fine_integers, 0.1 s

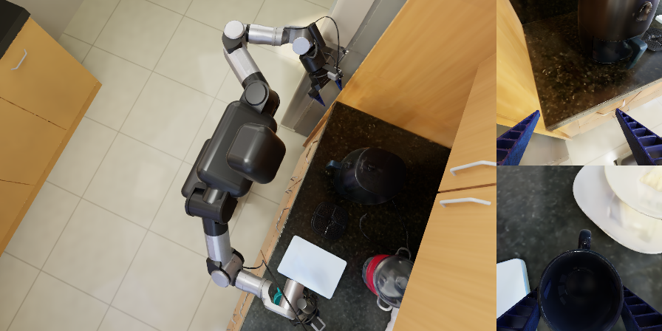R 528 -460 49, 58 -21 -78, -35 -94 0, 81. L 247 421 200, 77 -29 -57, -38 -93 -3, 103. Camera 129 -209 1353, -8 17 -98, 91 41 0
52788,-46036,4854,28196,-5037,9818,8135,24678,42106,20039,26041,-5295,13679,10340

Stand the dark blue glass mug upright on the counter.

52685,-45936,4228,28207,-5016,9762,7114,24678,42106,20039,26041,-5295,13679,10340
